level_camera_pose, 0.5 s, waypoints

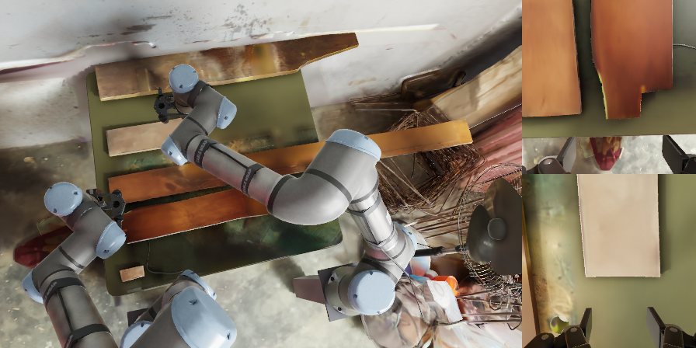R -114 1178 501, 0 100 0, -17 0 99, 60. L -360 1150 172, -1 100 0, 18 1 -98, 88. Camera 1239, 10 96 27, 99 -10 0
R471795375500600500483500599060 L410787293499600500518501402088

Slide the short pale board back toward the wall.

R469804377500600500483500599060 L410787293499600500518501402087
